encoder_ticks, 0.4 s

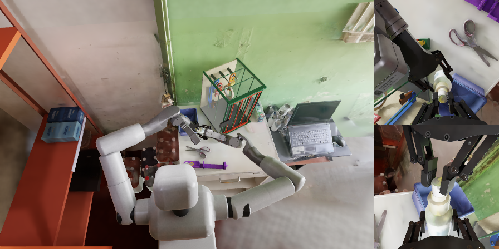R joints 79 73 -96 -109 44 -2 14, 488 -119 153, 56 75 -35, 78 -35 52, 40. L joints -124 14 114 -84 -36 -6 -53, 456 -94 217, 18 -45 -87, -38 79 -49, 16. Camera -133 -25 1241, 52 -1 -85, -5 -100 -1
2952,2874,951,803,2547,2024,2207,40,633,2206,3348,1097,1636,1985,1447,16

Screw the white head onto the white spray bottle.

2967,2840,988,882,2538,2007,2355,0,627,2163,3352,1158,1711,1828,1403,0
